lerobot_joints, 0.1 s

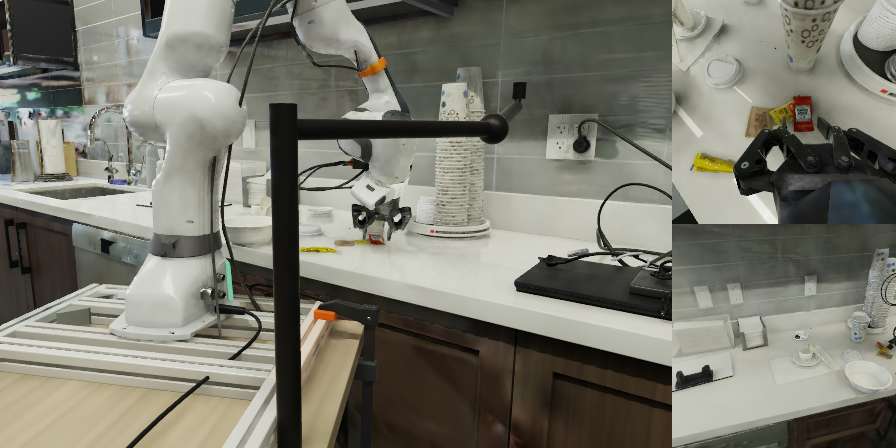R joints -29 13 -14 -142 88 146 48, 413 -286 24, 59 18 -79, 22 -97 -6, 54. Camera -797 -399 283, 97 17 -19, 18 -98 0
{"j1.pos": -28.8, "j2.pos": 13.0, "j3.pos": -13.8, "j4.pos": -141.9, "j5.pos": 87.6, "j6.pos": 145.8, "j7.pos": 47.6, "grip.pos": 64}

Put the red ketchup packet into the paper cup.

{"j1.pos": -29.2, "j2.pos": 16.0, "j3.pos": -13.5, "j4.pos": -139.6, "j5.pos": 88.5, "j6.pos": 144.4, "j7.pos": 48.0, "grip.pos": 64}
